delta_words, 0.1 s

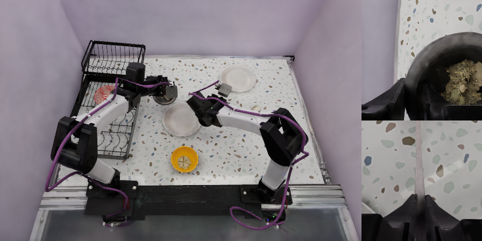R 166 854 534, 40 53 75, 88 0 -47, 10. L -60 753 602, 71 43 55, 8 73 -67, 17. Camera 942, 1 87 49, 100 -1 0

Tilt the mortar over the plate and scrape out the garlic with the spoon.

R left 4 up 39 near 27 tipnear 3 ccw 7 tipleft 8 close 10 L right 2 up 12 away 6 tipaway 3 tipright 2 close 17
